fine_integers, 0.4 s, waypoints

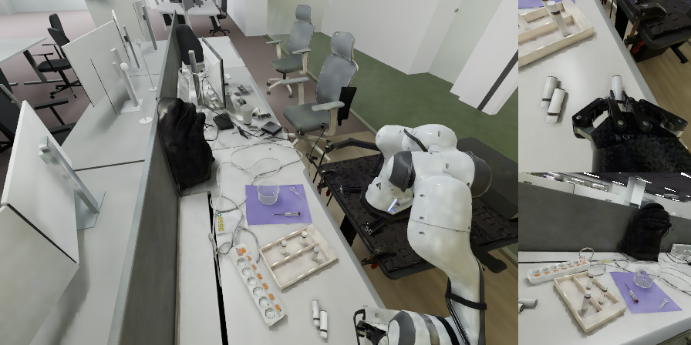R 337 426 35, -22 -58 -79, -92 38 -2, 23. Camera 746 550 931, -18 -71 -68, -97 25 -1
33742,42639,3455,14103,-21254,5109,2270

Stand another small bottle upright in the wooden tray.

34845,39110,8583,11194,-24437,6184,0
